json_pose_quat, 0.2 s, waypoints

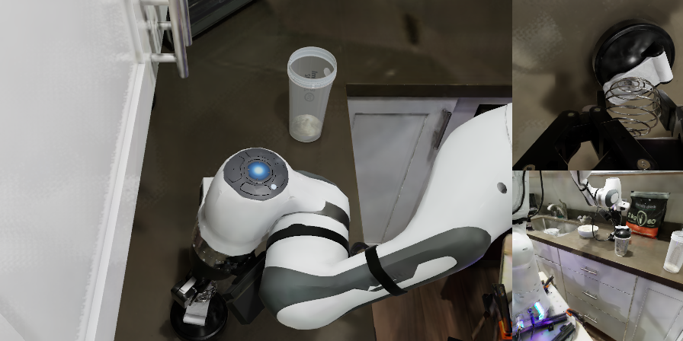R 659 96 70, 26 3 -96, 34 93 12, 51. Camera 448 437 906, 19 -56 -80, -95 -32 0
{"arm": {"position": [0.659, 0.096, 0.070], "rotation": [0.128, 0.179, 0.975, 0.040], "gripper": 0.051}}

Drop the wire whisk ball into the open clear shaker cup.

{"arm": {"position": [0.654, 0.082, 0.108], "rotation": [0.125, 0.179, 0.975, 0.041], "gripper": 0.011}}
